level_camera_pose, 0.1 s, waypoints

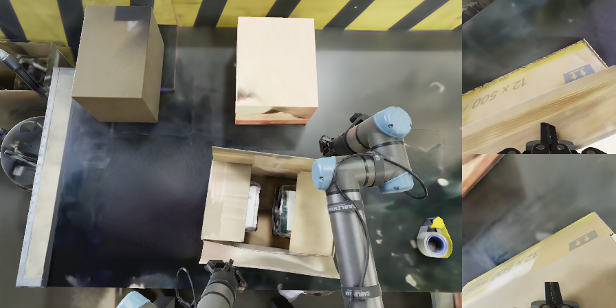R 310 970 238, -22 97 -4, 76 15 -63, 0. L 4 973 -87, 15 92 35, -85 -6 53, 0. Camera 1253, 1 97 25, 100 -1 0
R577742309478597496576515437000 L501743228515592535415494553000

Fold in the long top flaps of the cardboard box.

R575745291476597497570515430000 L503742249515594531413498549000
